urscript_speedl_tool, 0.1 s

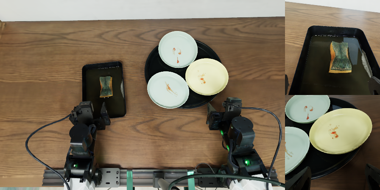R 267 743 218, -6 49 87, 100 8 2, 62. L -208 743 220, -4 36 93, 100 -7 7, 87. Camera 866, -2 94 34, 100 2 0

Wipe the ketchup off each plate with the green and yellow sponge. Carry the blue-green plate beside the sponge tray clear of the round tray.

speedl(in_tool([-0.017, -0.025, 0.049, 0.00, -0.63, 0.25]), a=5) # right
rq_move(126) # right
speedl(in_tool([-0.008, 0.014, 0.041, 0.06, -0.31, 0.03]), a=5) # left
rq_move(40) # left
